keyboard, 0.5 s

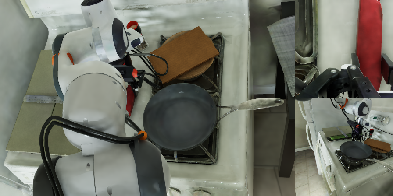R -314 883 545, -4 97 -23, -99 0 16, 32. Camera 901, -24 84 49, 96 28 0

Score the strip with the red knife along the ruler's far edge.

> s1 z13
